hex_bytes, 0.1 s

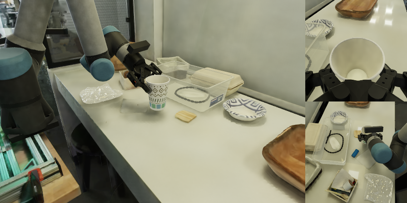R 8 285 671, 64 59 -50, -62 0 -78, 79. Camera 406, -1 46 89, 100 2 0

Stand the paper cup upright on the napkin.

7377F96E4800800800121
